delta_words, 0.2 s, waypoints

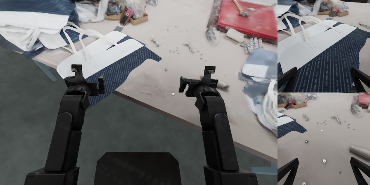R 256 441 334, 1 38 92, 100 1 -1, 99. L -200 442 333, 2 37 93, 100 -1 -2, 99. Base. Camera 552, 2 86 51, 100 -3 0

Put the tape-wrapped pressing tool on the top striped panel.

R right 0 close 1 L right 0 close 1 B510502502
